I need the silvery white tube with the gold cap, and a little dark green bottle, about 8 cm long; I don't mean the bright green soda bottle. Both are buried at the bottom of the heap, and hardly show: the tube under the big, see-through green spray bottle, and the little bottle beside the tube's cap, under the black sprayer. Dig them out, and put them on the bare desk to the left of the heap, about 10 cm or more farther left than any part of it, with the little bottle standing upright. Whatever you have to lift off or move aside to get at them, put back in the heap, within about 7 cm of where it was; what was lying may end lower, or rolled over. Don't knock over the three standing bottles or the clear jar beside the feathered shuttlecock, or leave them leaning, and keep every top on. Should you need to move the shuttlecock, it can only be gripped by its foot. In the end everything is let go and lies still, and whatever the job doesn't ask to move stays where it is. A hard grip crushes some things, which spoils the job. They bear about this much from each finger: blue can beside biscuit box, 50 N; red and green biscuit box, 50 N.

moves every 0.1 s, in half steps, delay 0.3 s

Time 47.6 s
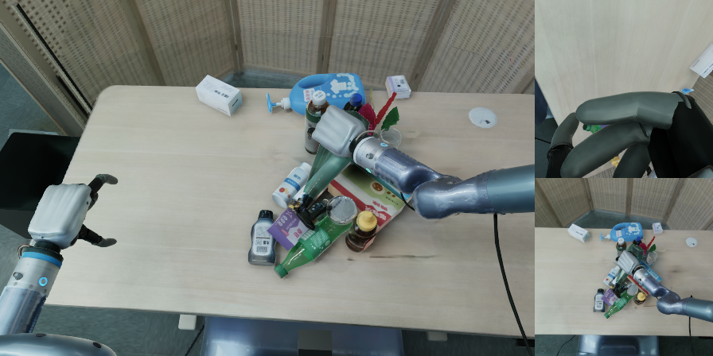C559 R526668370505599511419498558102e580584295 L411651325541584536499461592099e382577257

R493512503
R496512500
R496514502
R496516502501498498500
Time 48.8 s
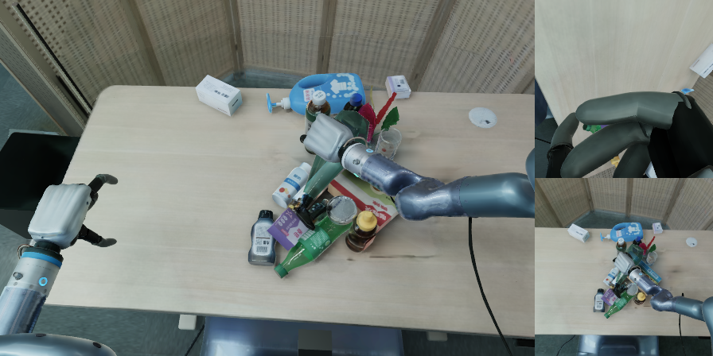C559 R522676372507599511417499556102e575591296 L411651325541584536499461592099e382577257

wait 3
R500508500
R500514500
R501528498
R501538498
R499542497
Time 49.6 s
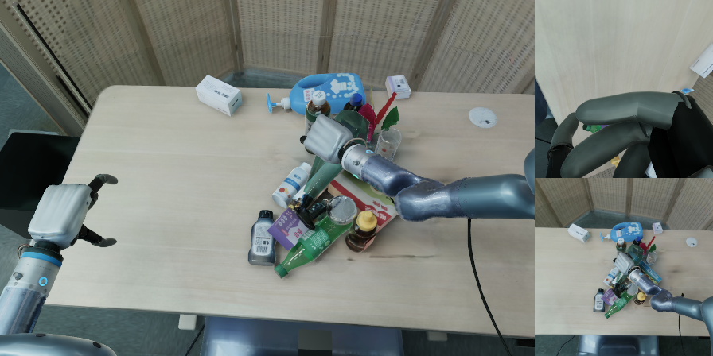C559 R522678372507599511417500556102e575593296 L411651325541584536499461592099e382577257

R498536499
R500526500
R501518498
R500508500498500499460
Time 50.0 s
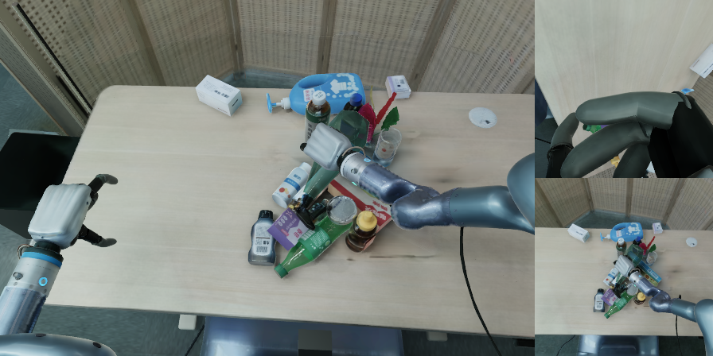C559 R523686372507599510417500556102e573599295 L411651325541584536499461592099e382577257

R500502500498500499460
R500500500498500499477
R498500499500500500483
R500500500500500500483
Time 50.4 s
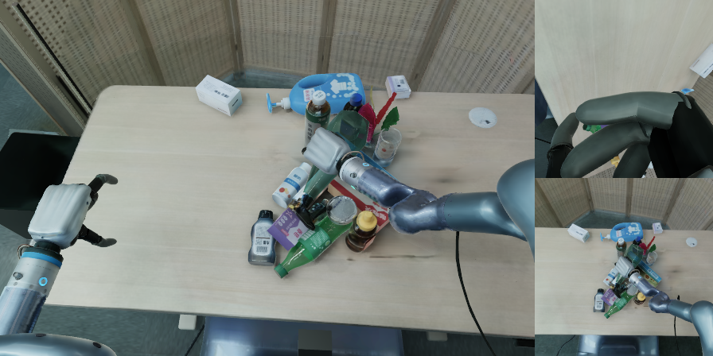C559 R523688372507599510417500556074e572601294 L411651325541584536499461592099e382577257

R500500500499500502483
R499486497
R502470497
R505442496
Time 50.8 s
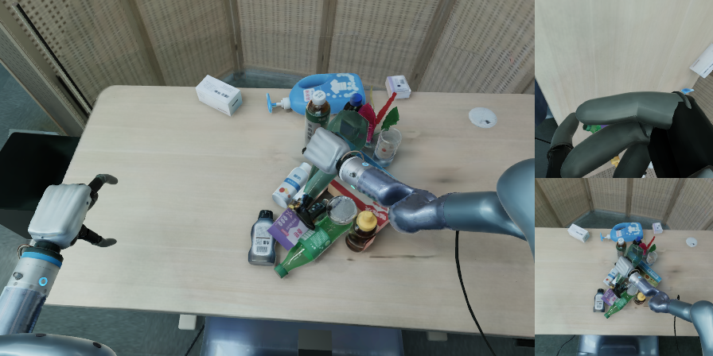C559 R523688372507599510417500556074e573600294 L411651325541584536499461592099e382577257

R506418494
R514410485
R522412476
R530420471
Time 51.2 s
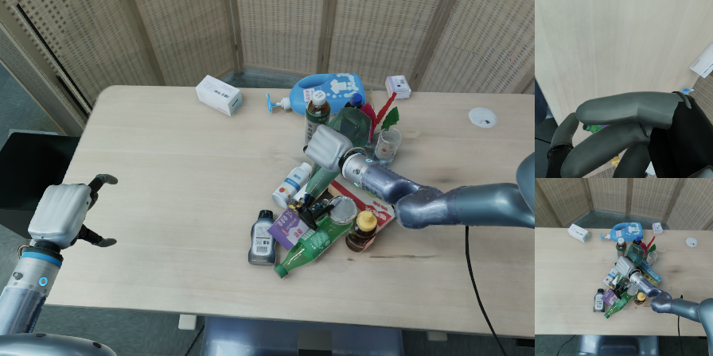C559 R523681370508599509417502556074e576594295 L411651325541584536499461592099e382577257

R533426469
R539436470
R543444472
R539456479
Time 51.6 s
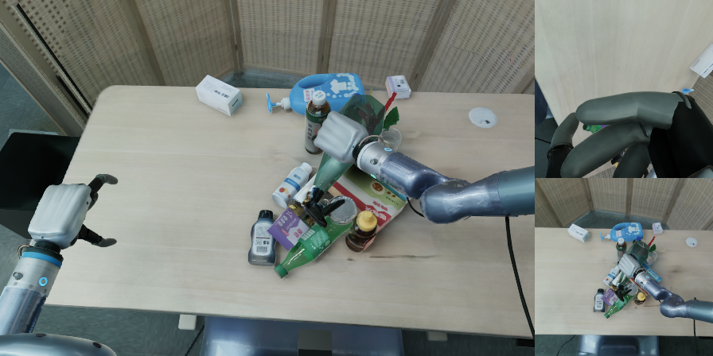C559 R528664363507599509417501556074e583578293 L411651325541584536499461592099e382577257

R531466484
R516482493
R504492500
R498496503
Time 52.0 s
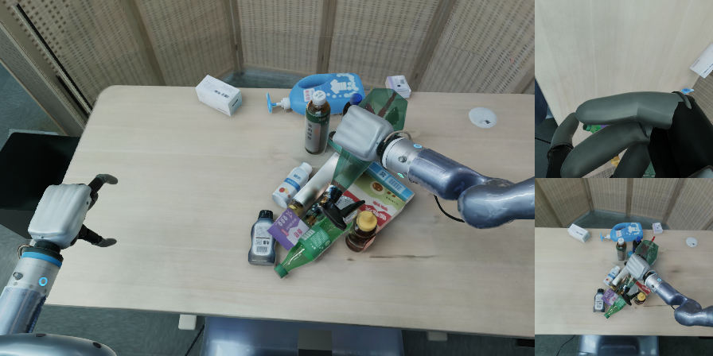C559 R536654357507599509417501556074e590568288 L411651325541584536499461592099e382577257

R498494503
R498494503
R498494503
R499496502
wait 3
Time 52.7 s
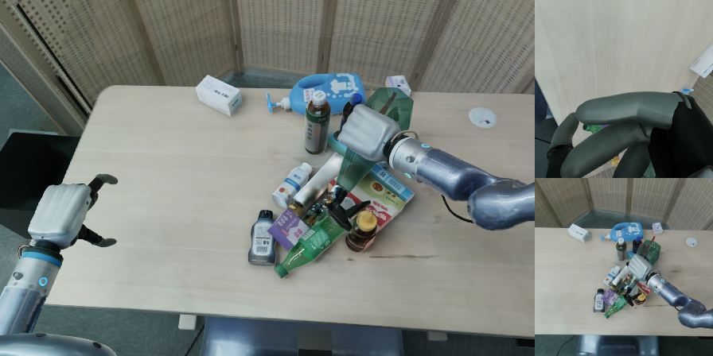C559 R537653357507599509417500556074e591566287 L411651325541584536499461592099e382577257

hold
R513500494500502500490
R525502490500506500490
R549504481501512498490
R563506473499514497490
R570506470498516499490
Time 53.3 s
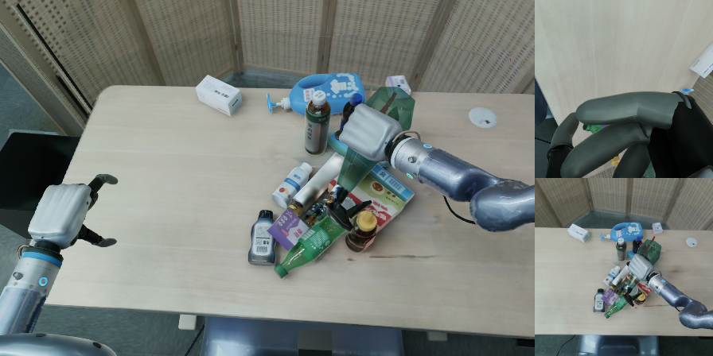C559 R539653356507599510418500558074e593566285 L411651325541584536499461592099e382577257

R569504472500516500490
R569504472500516500490
R569504472498516499490
R566506473498516499490
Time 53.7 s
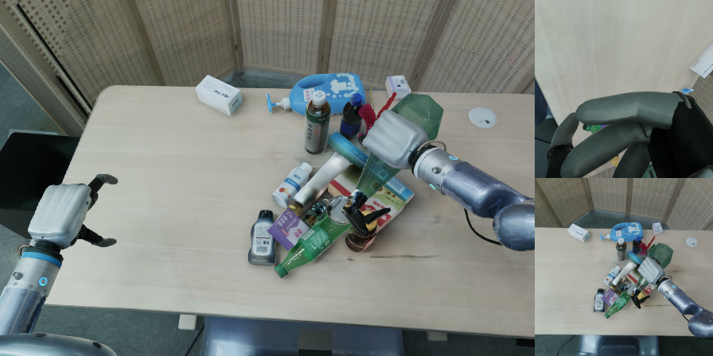C559 R550653351508599509424500565074e597565281 L411651325541584536499461592099e382577257

R566508473500516500490
R564512472500516500490
R566516473499516497490
R563520473498514499490
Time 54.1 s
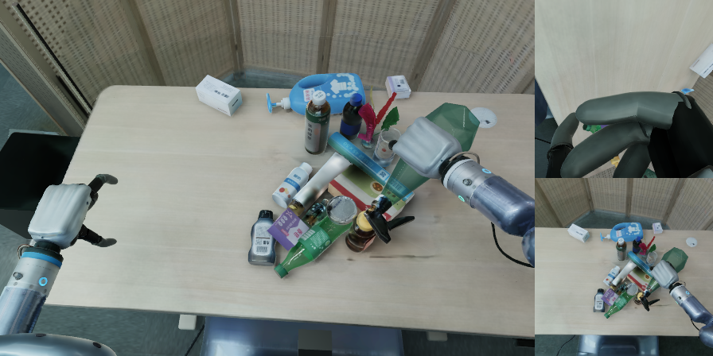C559 R565654345509599508433500574074e602564275 L411651325541584536499461592099e382577257

R562522475500514500490
R565528479501516498490
R560532478500516500490
R559538477498516499490
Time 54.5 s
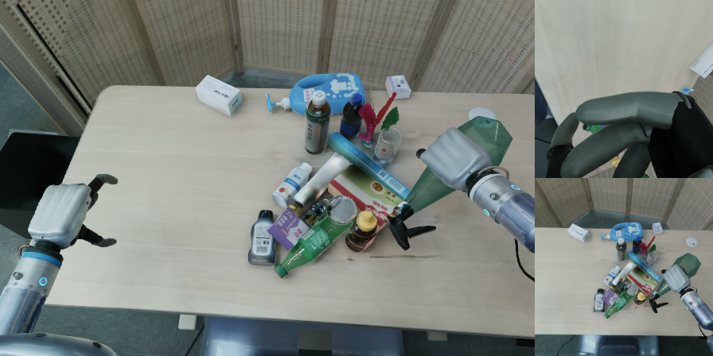C559 R577657340510599507441500581074e606566270 L411651325541584536499461592099e382577257

R559540480498516499490
R555544480498516499490
R553544483500514500490
R545550483500512500490
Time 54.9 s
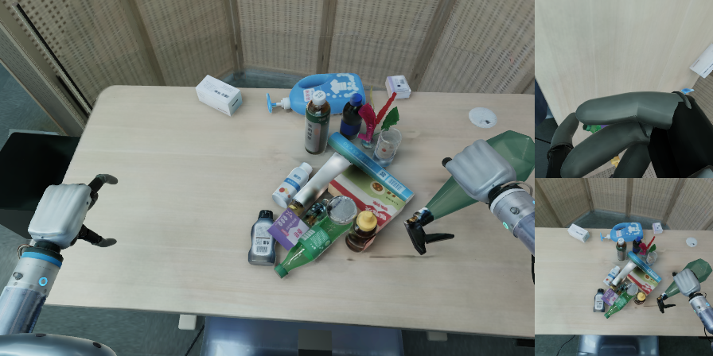C559 R588663337511599506449500586074e608571267 L411651325541584536499461592099e382577257

R543552484499510497490
R532558487498508499490
R530560490
R522566490499504502490
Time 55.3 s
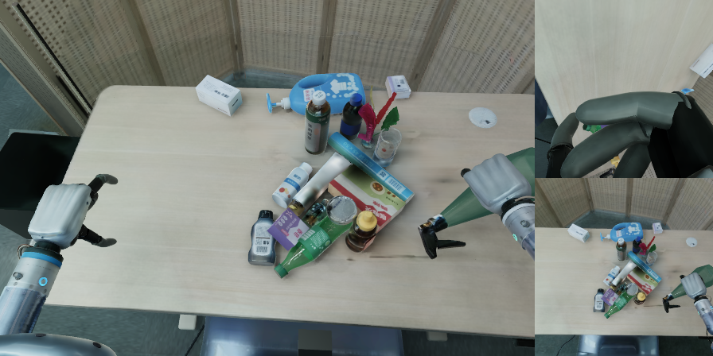C559 R600673334512599505459500591074e610580265 L411651325541584536499461592099e382577257

R518566490
R507544493
R505536496
R506538499
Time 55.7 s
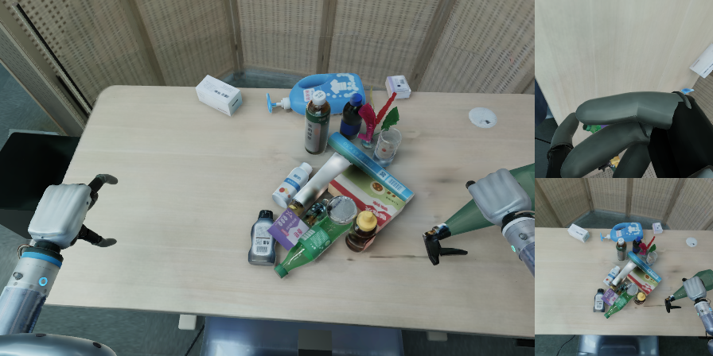C559 R605685333511599505462499593074e610590264 L411651325541584536499461592099e382577257

R503540495
R501526494
R500520496
R502522497
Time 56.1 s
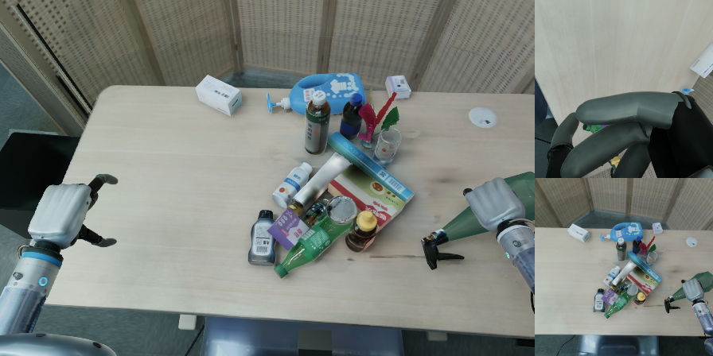C559 R606692333511599505462499593074e608597263 L411651325541584536499461592099e382577257

R500522496
R500520496
R500516496
R500516496
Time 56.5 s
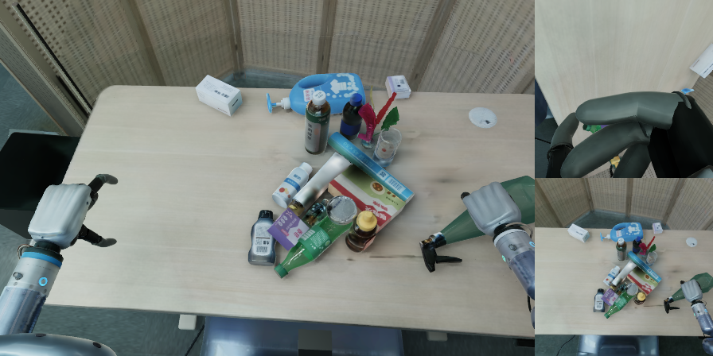C559 R606695333511599505462499593074e607600263 L411651325541584536499461592099e382577257

R499516497
R498516496
R499510494498500499530
R499508494498500499530
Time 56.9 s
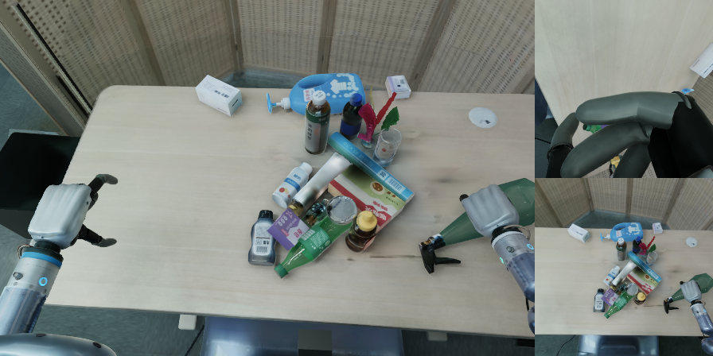C559 R607698333511599505462499593074e606602263 L411651325541584536499461592099e382577257

R499508494497500501517
R499508494497500501505
R499508494
R499508494
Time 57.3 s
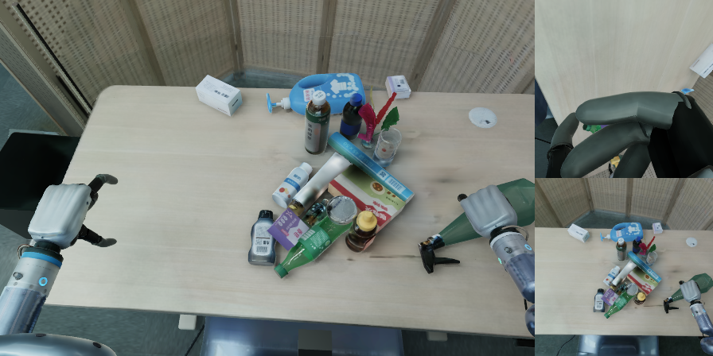C559 R606698333511599506462499593092e606603263 L411651325541584536499461592099e382577257

R499506494
R499506494
R499506494
R499506494
R498504496
R499504497
R498504496
R498504496
R499504497
R498504496
R498504496
R499504497
R499504497
R499504497
R499488497
R499472497
R501444503
R503418511
R497416520504500500500
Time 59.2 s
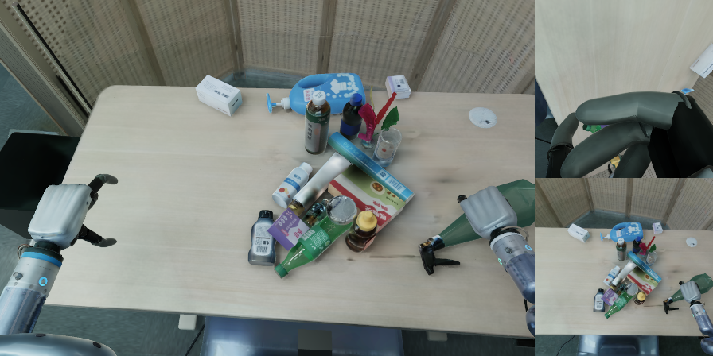C559 R606697331511599503462502592093e607600263 L411651325541584536499461592099e382577257

R488422523505500503500
R473434528503500507500
R466444533502500508500
R455454538501500510500
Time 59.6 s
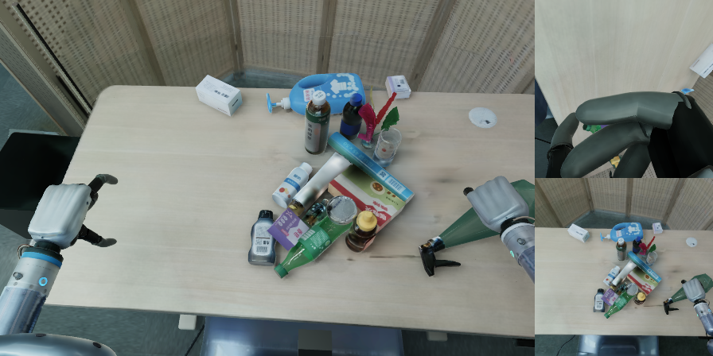C559 R604684332510599502461502592093e609588264 L411651325541584536499461592099e382577257

R451458541500500512500
R446462542500498512500
R447464540500500512500
R444468538500500512500
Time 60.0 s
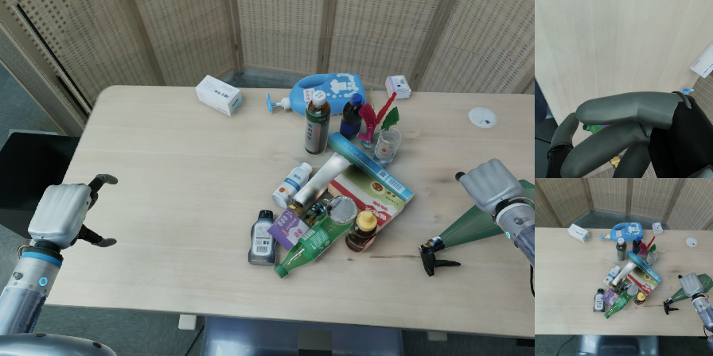C559 R595677337502600499461502592093e608580268 L411651325541584536499461592099e382577257

R442470537502500513500
R440476536501500514496
R440480536499500513500
R437484534499498513495
